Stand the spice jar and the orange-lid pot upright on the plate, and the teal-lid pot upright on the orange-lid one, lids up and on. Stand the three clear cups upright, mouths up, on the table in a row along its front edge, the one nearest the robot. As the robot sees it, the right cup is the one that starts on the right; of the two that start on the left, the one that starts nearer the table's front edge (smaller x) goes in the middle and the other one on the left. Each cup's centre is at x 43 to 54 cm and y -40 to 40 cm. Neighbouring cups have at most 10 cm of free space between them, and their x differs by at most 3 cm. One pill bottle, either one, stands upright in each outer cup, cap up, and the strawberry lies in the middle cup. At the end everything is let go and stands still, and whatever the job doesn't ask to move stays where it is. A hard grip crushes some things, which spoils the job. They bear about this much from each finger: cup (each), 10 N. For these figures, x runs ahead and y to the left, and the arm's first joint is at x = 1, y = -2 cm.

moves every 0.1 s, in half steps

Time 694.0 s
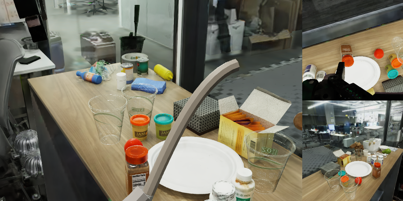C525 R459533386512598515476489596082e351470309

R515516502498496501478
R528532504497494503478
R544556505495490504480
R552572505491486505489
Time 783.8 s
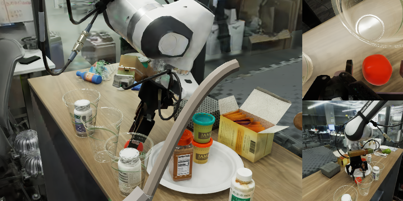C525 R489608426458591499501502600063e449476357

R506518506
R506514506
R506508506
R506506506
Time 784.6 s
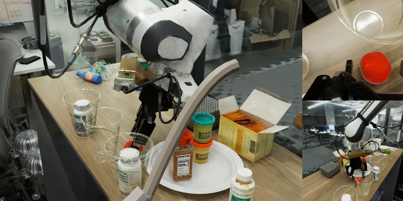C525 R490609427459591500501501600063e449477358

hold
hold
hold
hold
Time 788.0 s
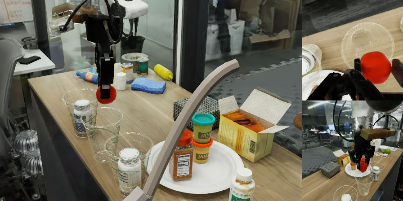C525 R475575427494600500478499598043e409454347

R484508488499494490490
R483508493500496492490
R484506495500496492490
R484504497500496494490
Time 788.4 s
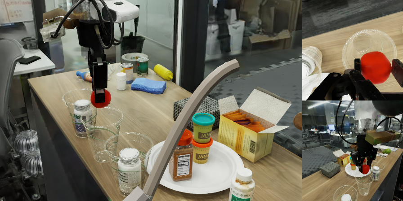C525 R472577426497600500476499597043e406454346

R484502497500498494490
R487502498500498494490
R491498499
R496496499
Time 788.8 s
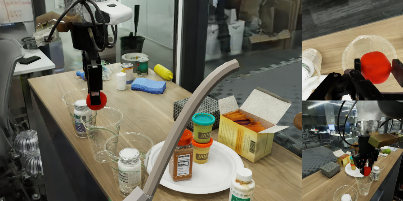C525 R470578425499600500475499597043e404453346

R500496500
R501496502
R501496504
R501496502
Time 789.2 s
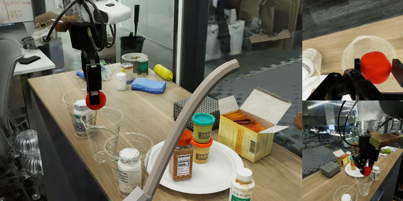C525 R469578425499600500474499597043e403453345

R503496501
R504498499
R504500499
R504500499
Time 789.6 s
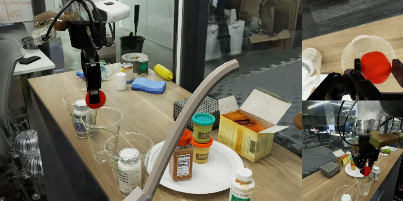C525 R470578425500600500475500597043e403453345

hold
hold
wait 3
R511500503
R525500505
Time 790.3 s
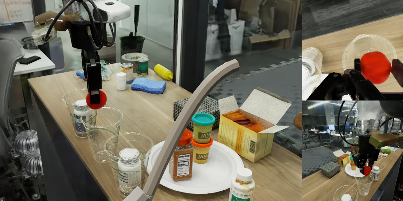C525 R470578425501600500475500597043e403453345

R525508507
R522518510
R514542510
R510562512
